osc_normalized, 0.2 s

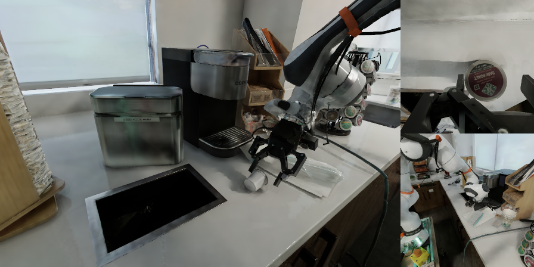R 503 101 30, -8 66 -75, -99 -10 2, 72. Camera 267 487 351, 73 -54 -43, -58 -81 4

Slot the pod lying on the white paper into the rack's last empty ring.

[0.002, 0.001, 0.002, 0.000, 0.000, 0.000, -0.63]
